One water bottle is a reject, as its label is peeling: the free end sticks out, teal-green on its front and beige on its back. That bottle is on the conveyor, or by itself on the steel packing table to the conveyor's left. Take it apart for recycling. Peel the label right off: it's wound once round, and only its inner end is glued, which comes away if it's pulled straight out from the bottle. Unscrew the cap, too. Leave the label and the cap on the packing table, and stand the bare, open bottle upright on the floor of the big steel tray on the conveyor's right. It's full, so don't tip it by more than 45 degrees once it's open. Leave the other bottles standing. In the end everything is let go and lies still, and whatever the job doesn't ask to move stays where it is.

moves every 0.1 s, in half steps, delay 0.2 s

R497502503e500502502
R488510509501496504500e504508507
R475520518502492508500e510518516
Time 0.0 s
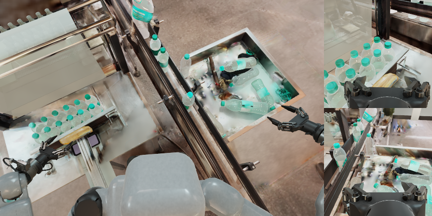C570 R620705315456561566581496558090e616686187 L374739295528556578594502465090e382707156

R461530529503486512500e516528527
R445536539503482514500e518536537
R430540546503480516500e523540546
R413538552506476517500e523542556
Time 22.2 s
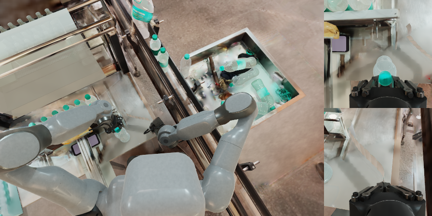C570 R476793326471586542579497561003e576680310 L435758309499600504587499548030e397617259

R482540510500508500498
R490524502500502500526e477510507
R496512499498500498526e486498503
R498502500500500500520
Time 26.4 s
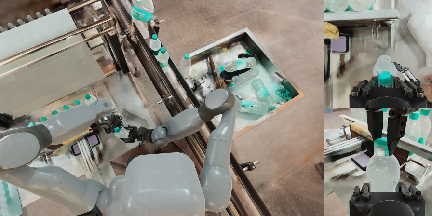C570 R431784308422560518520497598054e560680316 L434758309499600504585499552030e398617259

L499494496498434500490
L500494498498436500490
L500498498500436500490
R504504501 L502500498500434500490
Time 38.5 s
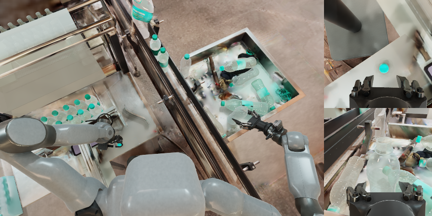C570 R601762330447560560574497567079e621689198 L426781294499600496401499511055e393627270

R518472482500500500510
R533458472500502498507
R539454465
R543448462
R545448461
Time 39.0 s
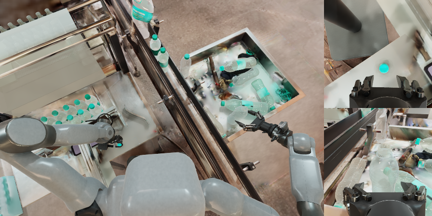C570 R604756326446560560573498568088e619688194 L426781294499600496401499511055e393627270

R540454467
R535462472
R521480483
R511494495
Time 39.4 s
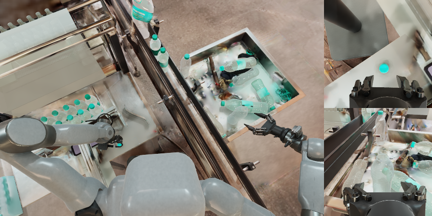C570 R611746319447560560574497568088e617687189 L426781294499600496401499511055e393627270

hold
hold
hold
hold
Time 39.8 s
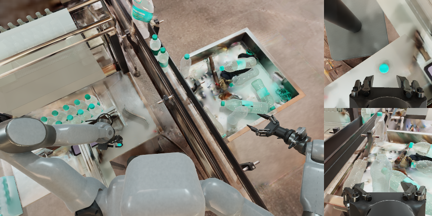C570 R613744317447560561574497567088e616687188 L426781294499600496401499511055e393627270

hold
hold
hold
hold
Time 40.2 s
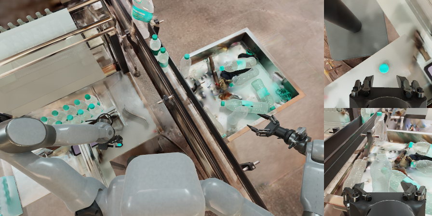C570 R613745317447560560574497567088e616687188 L426781294499600496401499511055e393627270

hold
hold
hold
hold
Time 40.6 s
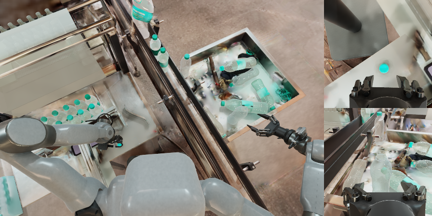C570 R613745317447560560574497567088e616687188 L426781294499600496401499511055e393627270

hold
hold
hold
hold
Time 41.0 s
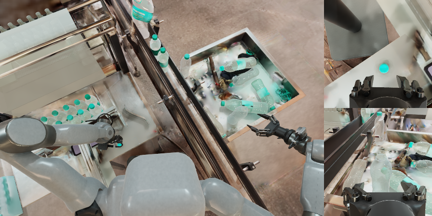C570 R613745317447560560574497567088e616687188 L426781294499600496401499511055e393627270

done
